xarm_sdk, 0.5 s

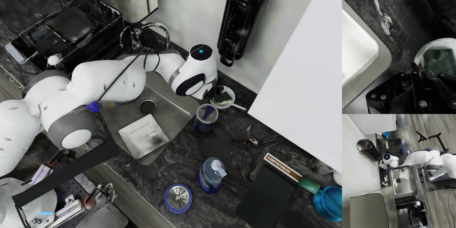R 779 -233 56, 22 -9 -97, 75 -62 22, 6. Camera 261 -477 955, 34 32 -88, 65 -76 -2
arm.set_servo_cartesian([779.1, -233.5, 56.5, 167.1, -3.8, 51.5])
arm.set_gripper_position(54)

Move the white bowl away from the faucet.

arm.set_servo_cartesian([774.2, -232.0, 74.4, 167.0, -3.7, 51.6])
arm.set_gripper_position(0)
